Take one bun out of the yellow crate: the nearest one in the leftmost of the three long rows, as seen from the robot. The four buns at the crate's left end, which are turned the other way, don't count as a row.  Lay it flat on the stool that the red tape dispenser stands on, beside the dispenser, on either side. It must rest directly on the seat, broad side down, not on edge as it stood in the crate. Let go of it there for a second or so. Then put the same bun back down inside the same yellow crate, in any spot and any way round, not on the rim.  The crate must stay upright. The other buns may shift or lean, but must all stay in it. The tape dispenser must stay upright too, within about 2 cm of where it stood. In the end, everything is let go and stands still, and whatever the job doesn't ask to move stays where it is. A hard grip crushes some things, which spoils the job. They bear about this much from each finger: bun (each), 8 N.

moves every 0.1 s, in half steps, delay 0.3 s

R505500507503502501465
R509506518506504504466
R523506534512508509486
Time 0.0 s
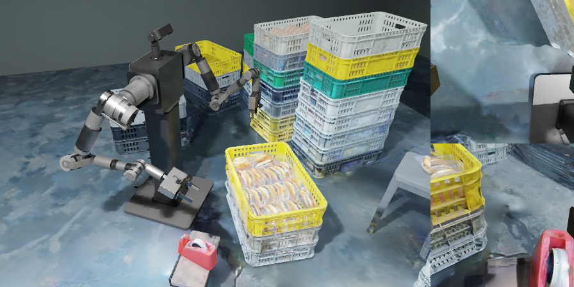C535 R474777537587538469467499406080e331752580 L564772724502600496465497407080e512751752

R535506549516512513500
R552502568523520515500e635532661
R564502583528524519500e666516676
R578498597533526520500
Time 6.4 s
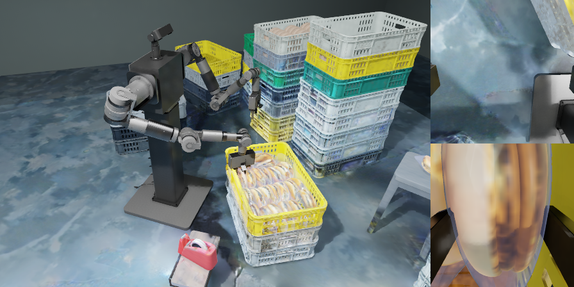C535 R536819626500600505405501469046e462729597 L564772724502600496465497407080e512751752

R496478499500510500500
R496468499500508500500
R498468501
R499470503502502499500
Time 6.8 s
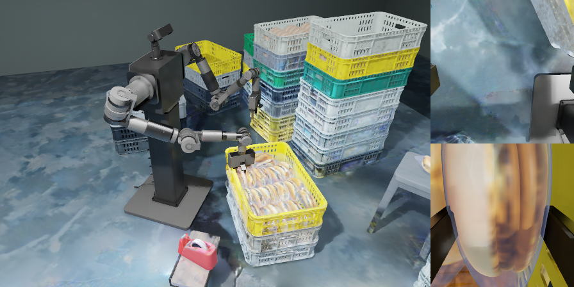C535 R535817626500600504404501473046e462730597 L564772724502600496465497407080e512751752

R501484502
hold
hold
hold
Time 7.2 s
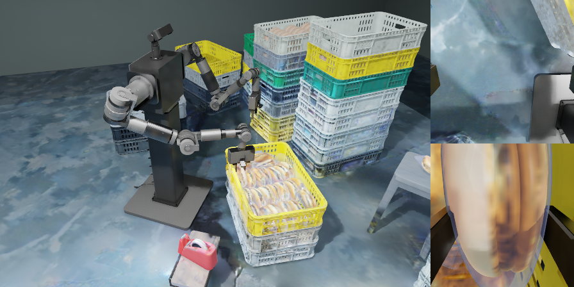C535 R535810626500600504403501477046e460732596 L564772724502600496465497407080e512751752

R498494501
R500488500
R503470501
R503456501
R505438502
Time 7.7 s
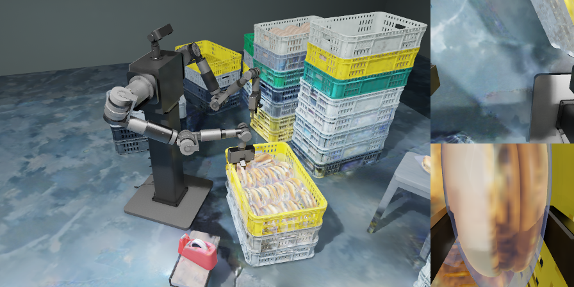C535 R535809626500600505403501477046e461732596 L564772724502600496465497407080e512751752

R505424502
R506412498
R502404493501502496500
R493412481499502492500
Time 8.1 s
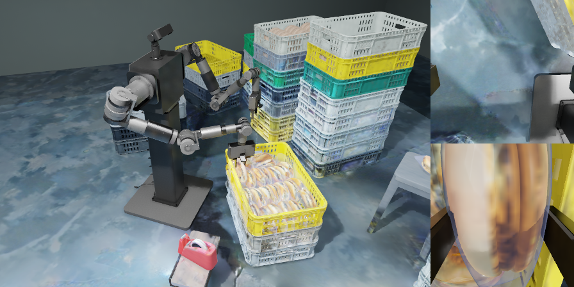C535 R535797625499600504403500477046e462731595 L564772724502600496465497407080e512751752

R484422468499502492500e497518463
R470444451500504487500e483540447
R463462435498506484500
R445488420500506483500
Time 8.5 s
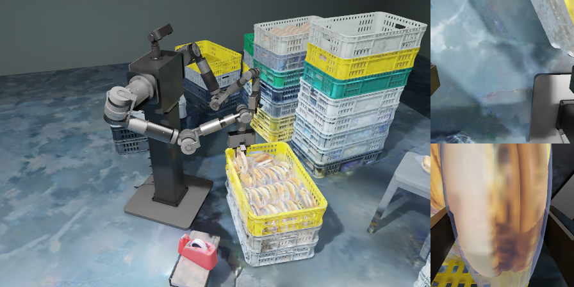C535 R533777623503600505402504478046e461732591 L564772724502600496465497407080e512751752

R435504409499506479500
R426522395498510477500
R419530389500510477500
R414534387500510477500
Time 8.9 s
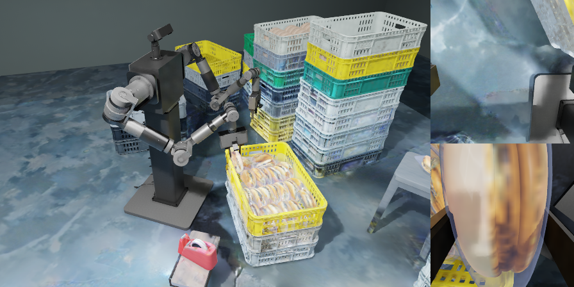C535 R524771609516599504403516482046e453742581 L564772724502600496465497407080e512751752

R414536387498510477500
R411536385499508479500
R410534386499508479500
R409536384499510479500
